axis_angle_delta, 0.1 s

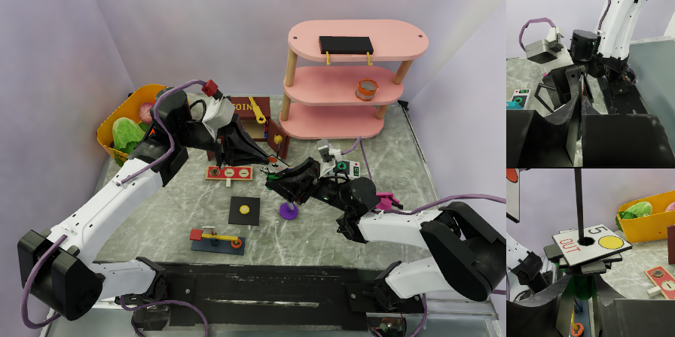R 219 2 246, 26 92 28, 93 -17 -32, 18. L 202 27 365, -20 -98 1, -98 20 -1, 3. Camera -144 44 846, 55 1 -83, 2 -100 1

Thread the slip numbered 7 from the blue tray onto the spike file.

right position: 0.0 0.0 0.0; rotation: -0.63 0.77 0.00 0.1; gripper: 0.0
left position: 1.0 -0.2 0.6; rotation: -0.46 -0.87 -0.17 2.0; gripper: 0.0
